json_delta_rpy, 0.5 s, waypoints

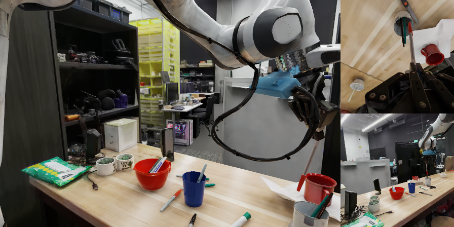R 545 -429 293, 23 -29 -93, 79 61 0, 7. Camera -50 -390 437, 83 53 -19, 54 -84 0

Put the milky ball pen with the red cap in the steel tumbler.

{"arm": {"position": {"x": 16.0, "y": -39.6, "z": -22.0}, "rotation": {"roll": 0.1, "pitch": 0.0, "yaw": 1.1}, "grip": 0.00}}
